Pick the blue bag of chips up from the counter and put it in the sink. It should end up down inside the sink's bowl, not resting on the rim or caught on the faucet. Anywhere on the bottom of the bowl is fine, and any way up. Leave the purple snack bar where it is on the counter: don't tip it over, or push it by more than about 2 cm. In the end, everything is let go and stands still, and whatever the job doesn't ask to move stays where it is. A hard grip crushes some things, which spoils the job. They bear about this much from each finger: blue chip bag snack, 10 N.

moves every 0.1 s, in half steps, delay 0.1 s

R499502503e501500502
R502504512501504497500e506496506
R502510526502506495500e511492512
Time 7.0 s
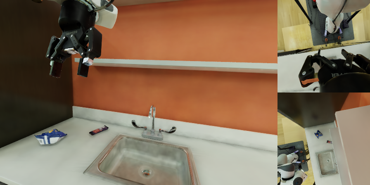C510 R460509316495595469409508540088e408442233

R502516546502512492500e518488522
R501524565502516487500e526482532
R500530581503520485500e533478541
R497536597507524483500e537476553
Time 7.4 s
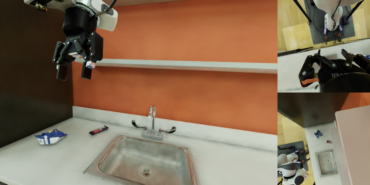C510 R460512324498596472412511546088e410440236

R493540610508528482500e540474563
R488546622508532480500e540472571
R479550631510534481500e540472583
R470556640512536480500e539474595
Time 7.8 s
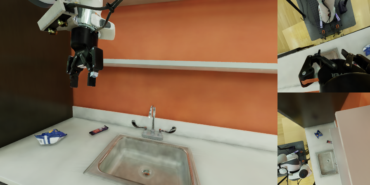C510 R458518338502597477419516557088e415438242

R462562645513538482500e536476601
R450568649515540481500e531480610
R439572650516542483500e525484616
R428578649518544486500e518490619
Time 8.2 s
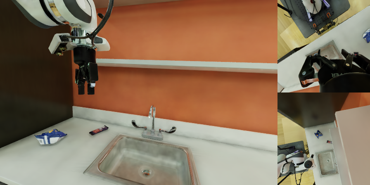C510 R452528358508598484433517572088e420435255

R419582645518544488500e511496623
R409588639519544490500e504500622
R400592631521544493500e497506622
R390594622520544496500e489512619
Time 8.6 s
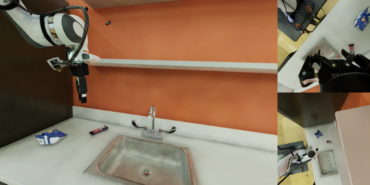C510 R439541379511599494451511586088e422434271

R386594610520544499500e482518616
R383592599519542501500e477522610
R380592589520540503500e471526604
R380590577518540504500e468528597
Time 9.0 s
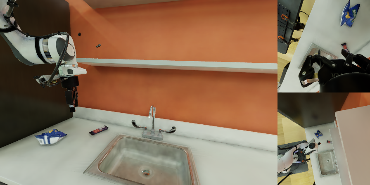C510 R418557396511599504472499596088e419436287

R385586566516536505500e464530589
R396580555514534506500e463532579
R407574547513532507500e463532572
R419566539513528507500e465530562
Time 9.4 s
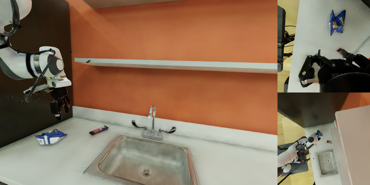C510 R402568402508599510487491599088e415439298

R430556530510526506500e468528551
R442546524507522505500e472524542
R457534521506516503500e478520532
R473522517505512502500e484514522
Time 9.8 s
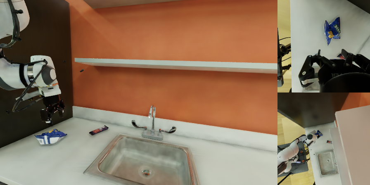C510 R390577405506599514499486599088e410443305

R487512514503508501500e490510515
R497504511
R503500510
R503498510
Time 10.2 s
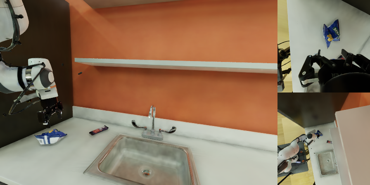C510 R387579406505599515503485599088e409444307

R502500508
R500502504
R499502503
hold
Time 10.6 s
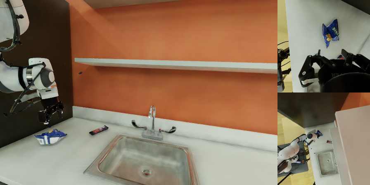C510 R388579407505599515504484599088e409444307

hold
hold
hold
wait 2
R496526500499498498464
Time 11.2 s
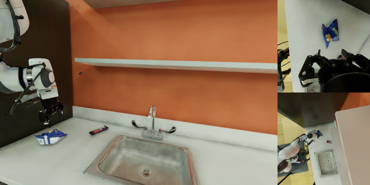C510 R388579407505599515504484599088e408445308

R492552502499498498464
R491572505499498498466
R494576510502498499476
R496570514502498499485
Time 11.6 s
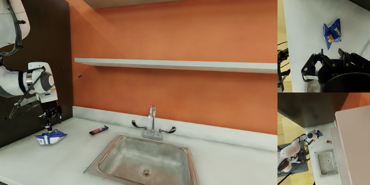C510 R387586407506599514503486599059e407447311

R499548514503498501494
R498536513
R499526512
R500522509
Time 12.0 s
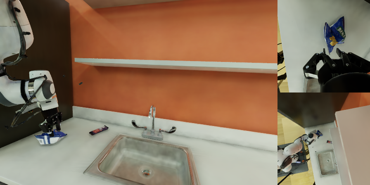C510 R387593407506599514502486599052e405451316

R500522509
R499522507
R499522507
R501522506
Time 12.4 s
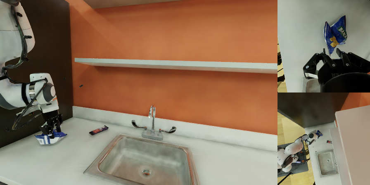C510 R387597408506599514502486599052e404453318

R501518506
R501512506
R501506506
R499502507
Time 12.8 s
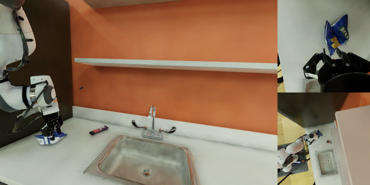C510 R387599408506599514502486599052e404454320

R500500504
hold
hold
hold
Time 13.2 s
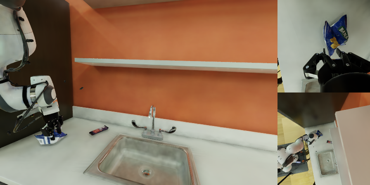C510 R387599409506599515502485599052e404454320

hold
hold
hold
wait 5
R498500496500500500472
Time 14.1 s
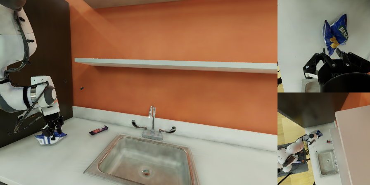C510 R387599409506599515502484599052e404454320

R498500496500500500472
R499500498500500500474
R497500499500500500484
R497498499500500500493
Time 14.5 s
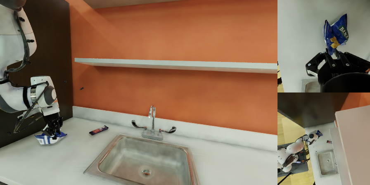C510 R387599409506599516502484599029e404454320

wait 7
R502480499
R502462499
R508434498
R517412493
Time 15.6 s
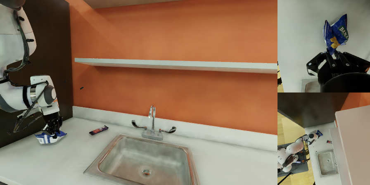C510 R386597410506598517502483599025e405453318

R528402485
R539402479
R536430479
R525458480
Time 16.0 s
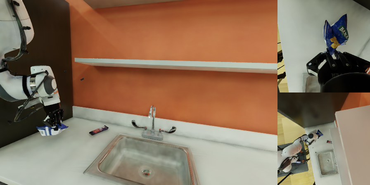C510 R390584410506598517504482598025e407448312

R515482481496498500500
R508494485494496501500
R505498488494496501500
R503496494
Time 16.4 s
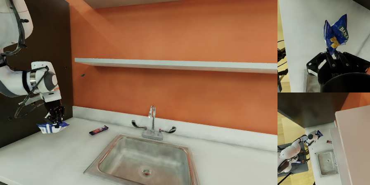C510 R391582408507598517503483599025e409446309

R501494497
R499494498
R498494501
hold
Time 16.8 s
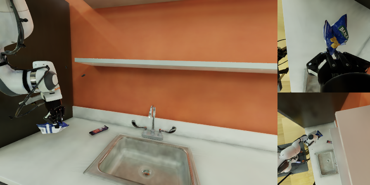C510 R392582408506599515502485599025e409445309

hold
hold
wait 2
R528502494
R559500487
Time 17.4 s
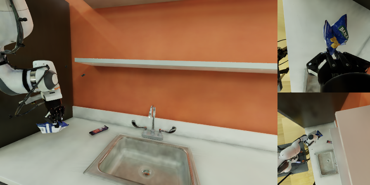C510 R392581408506599515502485599025e410445308

R571500485
R583496481
R586494479
R590494477
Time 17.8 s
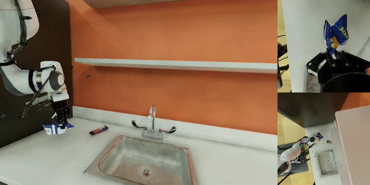C510 R402582406506599513502487599025e413444308

R566494483
R568494482506500499500
R570494483506500499500
R583494481506500499500
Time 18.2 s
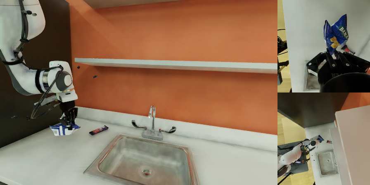C510 R414581403506599512503487599025e416443305

R568494487507500501500
R572494487507500501500
R574494486507500501500
R585494482
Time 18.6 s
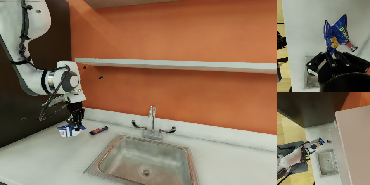C510 R425581400506599513503487599025e419442303

R566494488
R569494486
R574494486
R586494483
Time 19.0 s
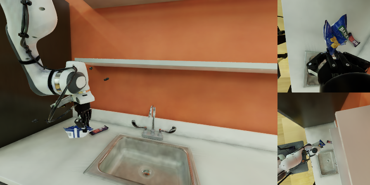C510 R436581397506599513503487599025e422441302

R569494488
R572494487
R575494487
R586494483
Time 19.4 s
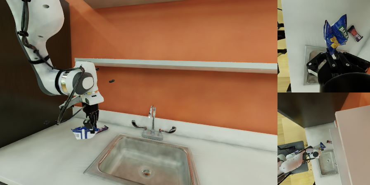C510 R447580395505599513503487599025e425441301

R569494488
R573494488
R577494486
R589494484
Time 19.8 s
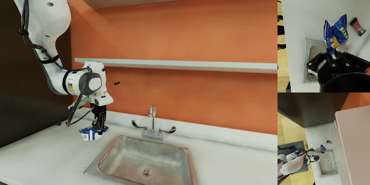C510 R457580392505599513503486599025e428440300

R572494491
R577494491
R580494493
R594494493
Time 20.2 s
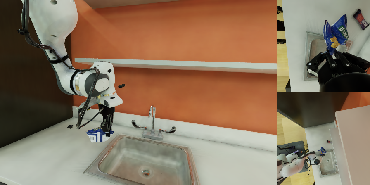C510 R468580389504599514503486599025e430440299

R578496497
R581504495
R584512496
R596518494
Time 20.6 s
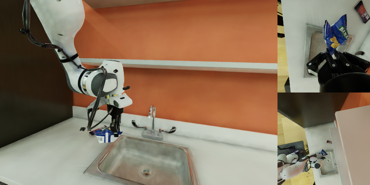C510 R478579386505599516503484599025e433441298

R580518498
R582528497
R583538499
R593546496
